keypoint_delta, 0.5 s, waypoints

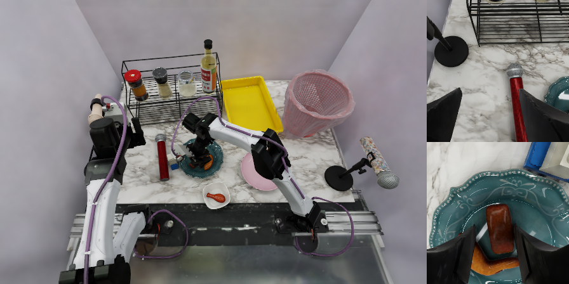R -74 821 365, -41 84 -36, -61 4 79, 53. L -303 623 394, -12 44 89, 99 0 14, 72. Camera 852, 0 87 49, 100 0 0

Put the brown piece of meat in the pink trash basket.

R500510502499501500493497507 L498500499508500500499500501
